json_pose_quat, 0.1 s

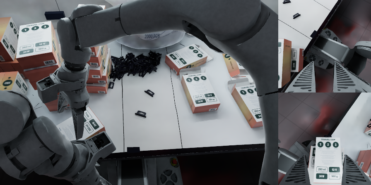R 376 199 185, -19 28 -94, 82 57 0, 119. L 200 89 161, 11 -17 -98, -85 -52 0, 60. Camera 16 -10 804, 61 -5 -79, -8 -100 0
{"right": {"position": [0.376, 0.199, 0.185], "rotation": [0.153, -0.456, -0.873, -0.080], "gripper": 0.119}, "left": {"position": [0.200, 0.089, 0.161], "rotation": [0.049, 0.868, -0.486, 0.090], "gripper": 0.060}}

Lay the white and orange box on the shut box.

{"done": true}
